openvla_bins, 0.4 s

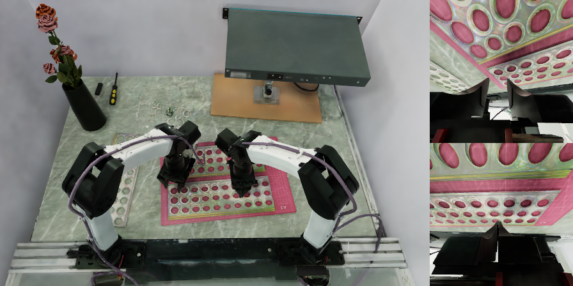R 88 164 967, -1 52 85, 100 -7 6, 0. L -137 143 974, -2 52 85, 94 30 -16, 43. Camera 949, 1 -52 -85

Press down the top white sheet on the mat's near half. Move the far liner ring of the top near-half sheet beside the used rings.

128 133 136 128 128 128 0 128 131 135 128 128 128 130
